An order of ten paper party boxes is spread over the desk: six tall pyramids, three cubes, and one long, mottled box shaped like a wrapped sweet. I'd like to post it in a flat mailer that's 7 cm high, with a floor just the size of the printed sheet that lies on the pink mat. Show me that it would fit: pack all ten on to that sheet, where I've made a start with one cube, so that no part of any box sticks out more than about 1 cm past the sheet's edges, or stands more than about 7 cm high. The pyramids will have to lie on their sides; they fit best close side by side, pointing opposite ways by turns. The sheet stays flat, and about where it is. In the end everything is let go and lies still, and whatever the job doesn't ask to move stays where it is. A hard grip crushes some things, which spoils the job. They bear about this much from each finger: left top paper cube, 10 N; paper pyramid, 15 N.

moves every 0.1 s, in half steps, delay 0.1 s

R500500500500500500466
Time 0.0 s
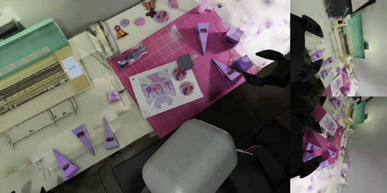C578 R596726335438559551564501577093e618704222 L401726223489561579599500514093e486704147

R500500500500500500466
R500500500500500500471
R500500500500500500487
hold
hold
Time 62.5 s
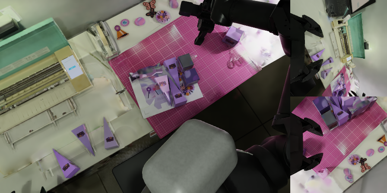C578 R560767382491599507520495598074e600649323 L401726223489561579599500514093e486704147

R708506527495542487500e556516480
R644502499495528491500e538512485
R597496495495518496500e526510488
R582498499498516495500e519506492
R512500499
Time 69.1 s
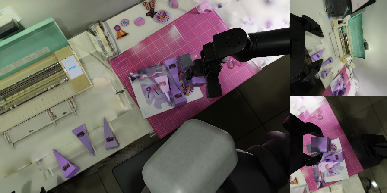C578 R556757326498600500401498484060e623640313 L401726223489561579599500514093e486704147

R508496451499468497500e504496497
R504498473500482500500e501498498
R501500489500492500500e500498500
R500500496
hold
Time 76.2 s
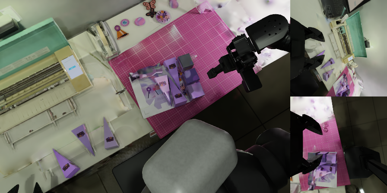C578 R579746329500600500407500464084e641645297 L398726225488563576599510508058e482704146

L475502548480532537500e447488490
L478504556479538541500e439484489
L484508563477544544500e434480491
L494514570472550549500e428476493
L506522571470556550500e425472495
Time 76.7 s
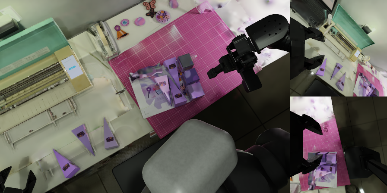C578 R579746329500600500407500464084e641645297 L391726239485572567585544472058e468700144

L521530572471562548500e424468497
L532540564469566547500e424464502
L544554552465570546500e425460504
L554566536464572543500e428458508
L558574518464572538500e431456510
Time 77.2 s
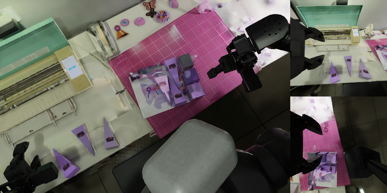C578 R579746329500600500407500464084e641645297 L398735255485583554527556422058e449691144

L559582497462572533500e437456512
L554586475461570530500e442456515
L544584459461564526500e448456515
L534578443464558521500e453458515
L524568436465552517500e460462514
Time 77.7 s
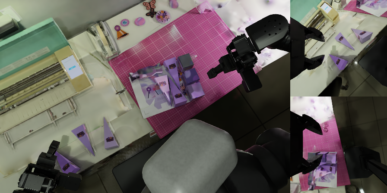C578 R579746329500600500407500464084e641645297 L410753252487593535465529411058e435681147

L515558432467544513500e467468513
L508546440473536510500e474474512
L502530454481526508500e482480509
L500516471488514506500e488488506
L499506488495506502500e495494502
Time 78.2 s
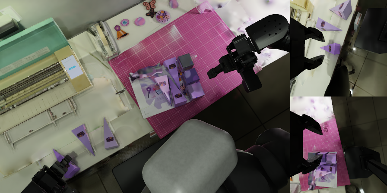C578 R579746329500600500407500464084e641645297 L413766237485598516432502426058e427674150

L501504494
hold
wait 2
L500510504
L503518508
L501524507
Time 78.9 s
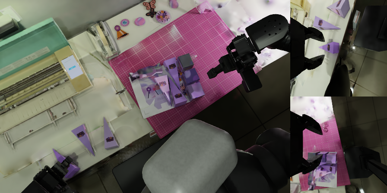C578 R579746329500600500407500464084e641645297 L414769236485598514430499428058e427674151

L501528503
L502530501
L502530501
L502520501
L502520501501500498495
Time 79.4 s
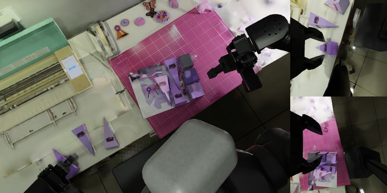C578 R579746329500600500407500464084e641645297 L414775236484598514430499428058e427677153

L499524502501500498495
L500520500500500500494
L502512501500500500494
L502506501500500500494
L499502502500500500494
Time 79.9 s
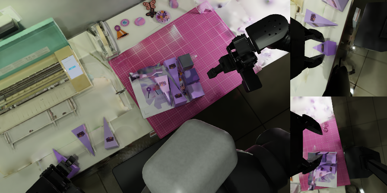C578 R579746329500600500407500464084e641645297 L414779236485598514430499429052e428679154

L501500503500500500494
L501500503500500500494
L502500501500500500494
L500500500500500500494
L500500500500500500494
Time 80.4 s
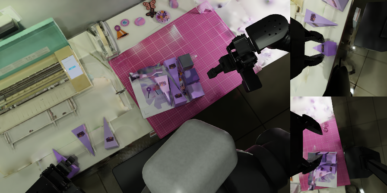C578 R579746329500600500407500464084e641645297 L414780237485598514430499429044e428679154

L501500498500500500495
L501500498500500500495
L500480500500500500507
L502460501
L497430501
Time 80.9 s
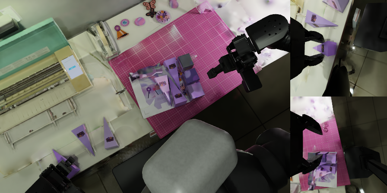C578 R579746329500600500407500464084e641645297 L414779236485598514430499428043e428678154

L497410501
L495400502
L495402502
L495402502
L494400504
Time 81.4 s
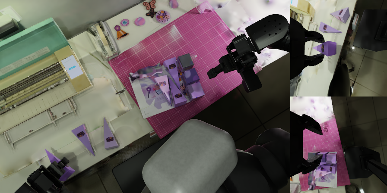C578 R579746329500600500407500464084e641645297 L414757236485598513430499428043e426670150

L496442505
L496482505
hold
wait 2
L503502499e503504499
L505506503501498498500e504510500
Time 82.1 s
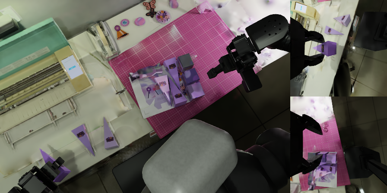C578 R579746329500600500407500464084e641645297 L414745237485598514430499428043e426668149

L509512509503494495500e505516503
L514518513503492493500e509526504
L522524519504490491500e511534510
L531528528503488488500e511542514
L540532537505490485500e512550521
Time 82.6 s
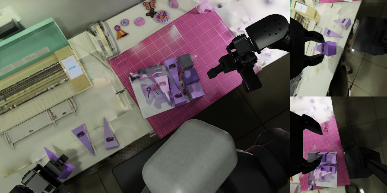C578 R579746329500600500407500464084e641645297 L417748239489598515434504425043e428673149

L550532548506492483500e513556528
L560534559506492483500e513560537
L575530571507494481500e513560548
L586526580505498480500e512562559
L597520590505502480500e511560571
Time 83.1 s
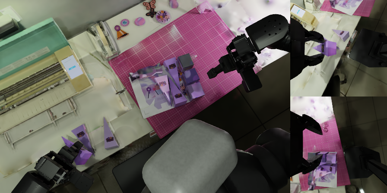C578 R579746329500600500407500464084e641645297 L431757251502598519441516421043e431687157

L609512598506508483500e510556582
L615504598505512485500e509548593
L619494598503516488500e508540601
L621486595502520492500e506530609
L622480588503524495500e506520613
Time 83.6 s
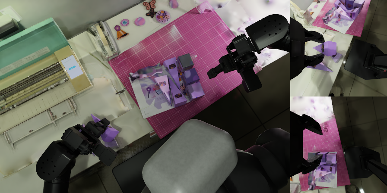C578 R579746329500600500407500464084e641645297 L461759277518596521438528426043e434700181

L617478580502526501500e506508613
L610476567501526507500e504496613
L600476556501528512500e505486611
L585478545501528516500e506476605
L569482537502526519500e507470598
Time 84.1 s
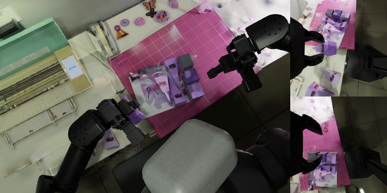C578 R579746329500600500407500464084e641645297 L489753294518597518422525442043e436701209

L554486530502524523500e506464591
L538492522501522525500e507460583
L526494519501520525500e508460572
L515496516502516523500e509462562
L507496514501512521500e507464550
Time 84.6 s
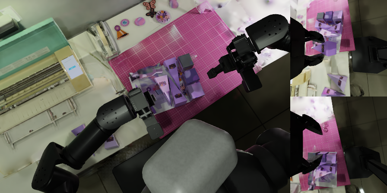C578 R579746329500600500407500464084e641645297 L500750300503599517409510459043e437692229

L499498511502510519500e505470540
L498498510502506514500e504476529
L496500505500504509500e503486517
L496500505e501494507
L496500503
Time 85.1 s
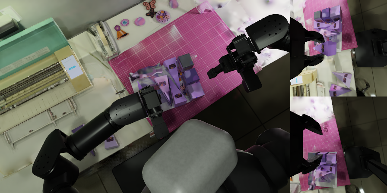C578 R579746329500600500407500464084e641645297 L501750302493598518406499465043e439687237

hold
hold
hold
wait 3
L499510502
L500518504
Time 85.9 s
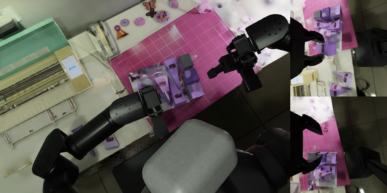C578 R579746329500600500407500464084e641645297 L501750302492598518406499465043e439687237

L501526503
L503530499e497490505
L503534495e495488506
L496530500
L494530499
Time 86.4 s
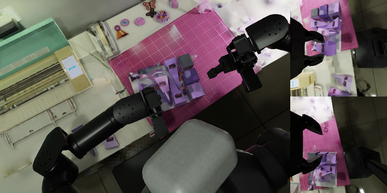C578 R579746329500600500407500464084e641645297 L501757302493598518406499466043e439686238

L498530499
L502532496
L502526496
L502526496
L504528497e503500504
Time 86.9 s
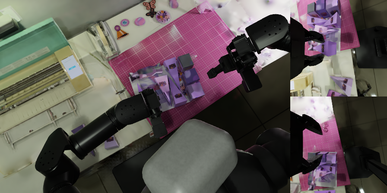C578 R579746329500600500407500464084e641645297 L500763303492598518406499465043e440687238

L502532496e503500504
L498530499
L497530501
L501532498
L502532496
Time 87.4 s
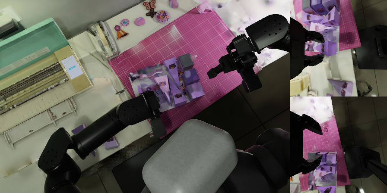C578 R579746329500600500407500464084e641645297 L500770303492598518406499465043e441688238

L502524496
L504524497
L504528497
L503524495
L502516496
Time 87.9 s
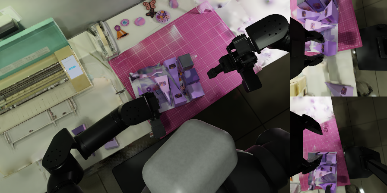C578 R579746329500600500407500464084e641645297 L500776303492598518406499465043e442689238

L503508499500500500514
L502504496500500500509
L502502496500500500506
hold
L502476496
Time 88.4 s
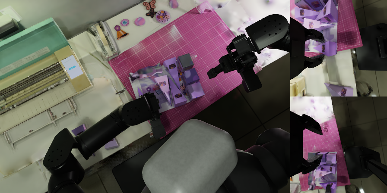C578 R579746329500600500407500464084e641645297 L500778303492598518406498465052e442690238

L504452497
L502422505501500498511
L498406508503498499511
L498438508503500499509
L502480505
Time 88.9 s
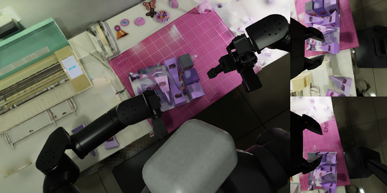C578 R579746329500600500407500464084e641645297 L501763302492598517406498465060e440686238

hold
hold
hold
L490502493499500497500e491504487
L464512468494500493500e473514459
L432522433487498490500e453524418
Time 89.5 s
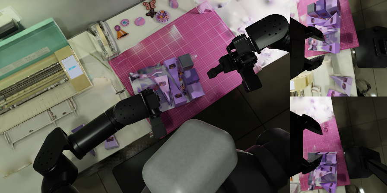C578 R579746329500600500407500464084e641645297 L499762301493598517406499466063e437686235

L403528401484498488500e440526383
L382526380485500491500e437516362
L372520369486502493500e442498355
L380510370487504498500e452484367
L399502390490504502500e465476395
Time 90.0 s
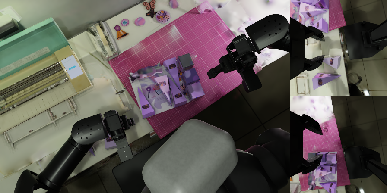C578 R579746329500600500407500464084e641645297 L476768277501600505405502468063e424689210

L440498430493502501500e480482435
L476498471e492492474
L497498492
hold
hold
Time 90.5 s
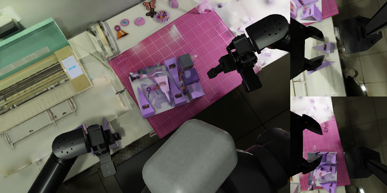C578 R579746329500600500407500464084e641645297 L461768262499600500405499470063e420686195

hold
L503510499
L502518501
L501526498
L501530498
L502532496
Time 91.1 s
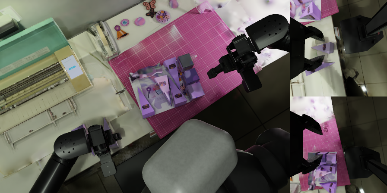C578 R579746329500600500407500464084e641645297 L461771262500600500405500470063e420687195

L504524497
L504524497500500500495
L502528501500500500495
L502522496498500499494
L502514496498500499494
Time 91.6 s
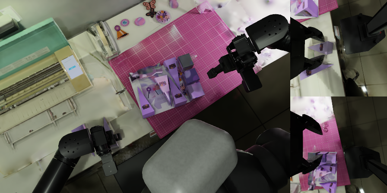C578 R579746329500600500407500464084e641645297 L462777262500600500405500470059e422689195

L500508500500500500494
L501504498500502500494
L501502498500502500494
L500502500500500500494
L500502500500500500494
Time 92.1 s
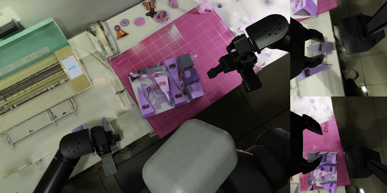C578 R579746329500600500407500464084e641645297 L462779261500600500405500470050e422689196

L500502500500500500494
L500502500500500500495
L500502500500500500495
L500482500500500500507
L500462500
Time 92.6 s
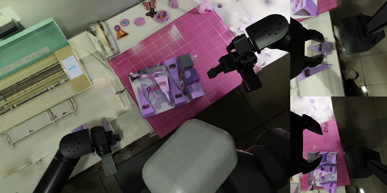C578 R579746329500600500407500464084e641645297 L462779261500600500405500470049e422689196

L497434505
L497416507
L496410509
L497412507
L497446507
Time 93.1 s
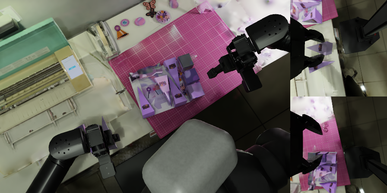C578 R579746329500600500407500464084e641645297 L462763260501600499405500470049e419684195

L497480507
L497496501
L497496501
L499496502
hold
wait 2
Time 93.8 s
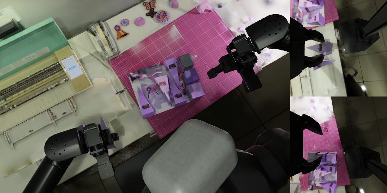C578 R579746329500600500407500464084e641645297 L462756261500600500405500470049e418683196

hold
L507502508e504506511
L528508529499496497500e511516532
L559516557500494491500e523528559
L587518579499494488500e537534586
L609516591498494490500e551534608
L627512597496496494500e565526624
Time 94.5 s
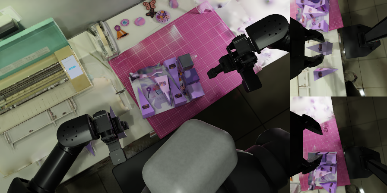C578 R579746329500600500407500464084e641645297 L475759274505600500406505465049e423687208

L636506595e577514632
L636500591e586502627
L629496578499502506500e590490618
L612494566500502509500e589480602
L595490552502504510500e581476582
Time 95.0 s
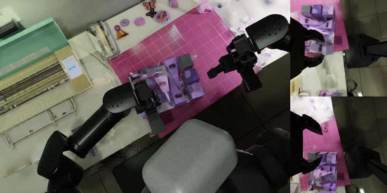C578 R579746329500600500407500464084e641645297 L508759297505600498407504463049e442689238

L568492539504502511500e563478559
L541496521503502508500e541484535
L514500507e517494515
hold
hold
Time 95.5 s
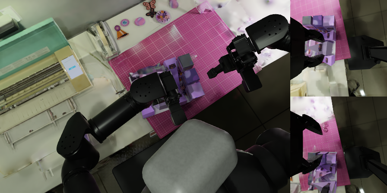C578 R579746329500600500407500464084e641645297 L520757304500600500406500465049e454685250

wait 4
L501510503
L501518503
L503526499
L502530496e500494504
L503532495e499492506
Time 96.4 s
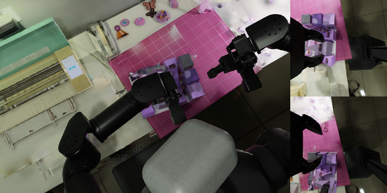C578 R579746329500600500407500464084e641645297 L520760305499600501407500464049e455686250

L496530498
L499524497
L501526498
L504530497
L503532495
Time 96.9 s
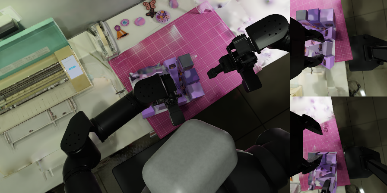C578 R579746329500600500407500464084e641645297 L520768305499600501407500465049e456685250

L503532495
L503526495
L503526495
L504528495
L503520495
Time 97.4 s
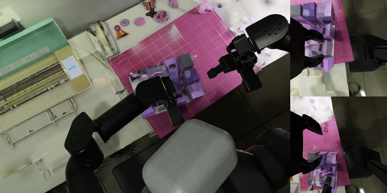C578 R579746329500600500407500464084e641645297 L520774305499600501407500464049e458687250

L503512495
L504510495
L504508495498500499514
L504504495498500499509
L504500495499500497506
